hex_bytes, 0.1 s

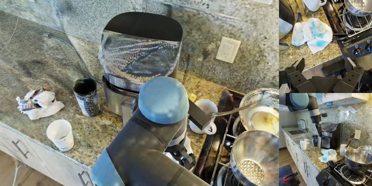R 80 572 280, 15 97 18, 64 5 -77, 85. Camera 865, 0 78 63, 100 0 0

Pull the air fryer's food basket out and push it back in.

84971187583E89C74A005
